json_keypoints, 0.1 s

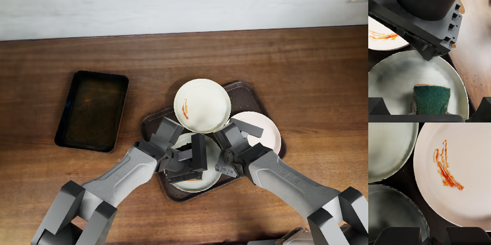R 241 -103 28, 33 6 -94, -35 -92 -18, 4. L 243 4 37, -5 -63 -77, -100 3 4, 43. Camera 50 33 926, 36 -4 -93, -7 -100 1
{"right": {"points": [201.9, -110.1, 141.1, 245.4, -92.2, 30.0, 237.0, -114.1, 25.8]}, "left": {"points": [249.6, 80.1, 130.0, 212.1, 5.2, 38.5, 274.8, 3.5, 35.8]}}

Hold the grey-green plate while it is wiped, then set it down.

{"right": {"points": [200.7, -110.4, 140.4, 242.8, -94.7, 28.6, 235.8, -113.1, 25.2]}, "left": {"points": [253.3, 76.0, 105.5, 241.8, 1.4, 11.7, 261.8, 1.6, 11.2]}}
